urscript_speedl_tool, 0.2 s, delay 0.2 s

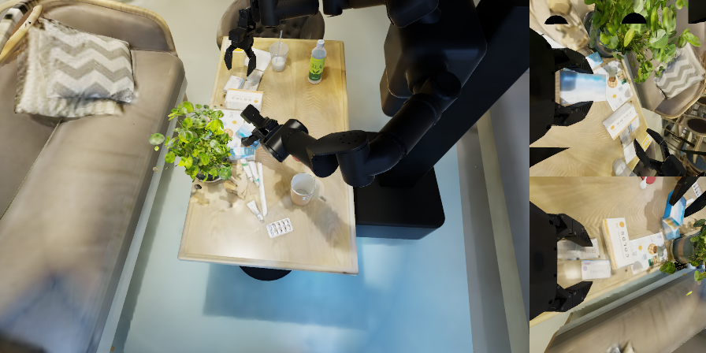R -124 1035 1068, -17 93 -33, -92 -3 40, 87. L -65 1019 722, -41 79 45, 61 -13 78, 68. Camera 1114, -1 89 46, 100 1 0

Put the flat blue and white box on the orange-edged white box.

speedl(in_tool([0.002, 0.008, 0.014, 0.00, 0.00, 0.00]), a=5) # right
rq_move(50) # right
speedl(in_tool([0.079, 0.109, 0.066, 0.14, 0.02, -0.05]), a=5) # left
rq_move(105) # left
